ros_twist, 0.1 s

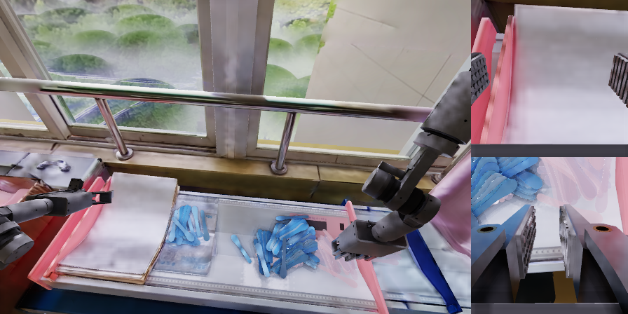R 324 -293 145, 20 -3 -98, -12 -99 1, 18. L 480 440 160, 72 1 -69, 0 -100 -1, 81. Base. Camera 58 4 747, 72 1 -69, 4 -100 3

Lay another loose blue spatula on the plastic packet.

right_twist: {linear: {x: -0.009, y: -0.054, z: 0.019}, angular: {x: 0.01, y: 0.00, z: -0.07}}
right_gripper: {position: 0.019}
left_twist: {linear: {x: -0.010, y: 0.007, z: 0.007}, angular: {x: 0.01, y: 0.04, z: 0.02}}
left_gripper: {position: 0.081}
cmd_vel: {linear: {x: 0.000, y: 0.000}, angular: {z: 0.00}}
